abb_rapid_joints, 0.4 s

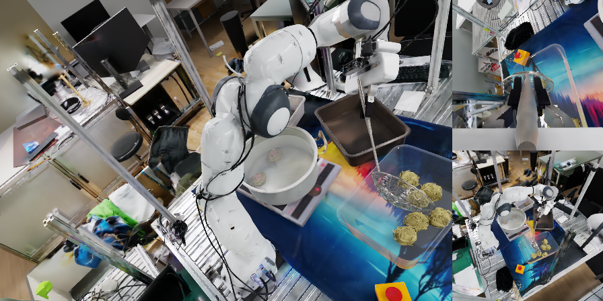R joints -15 24 13 -79 -31 55 65, 469 -164 387, -73 -31 -61, 19 76 -62, 12. Camera -93 -518 1006, 26 70 -66, 69 -62 -38
MoveAbsJ [-15.1,24.2,12.7,-79.0,-30.7,55.1,64.9], vmax, fine, tool0;
g_MoveTo 12.0;

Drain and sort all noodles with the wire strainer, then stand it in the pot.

MoveAbsJ [-16.2,4.5,15.7,-93.8,-27.9,60.2,56.4], vmax, fine, tool0;
g_MoveTo 0.0;
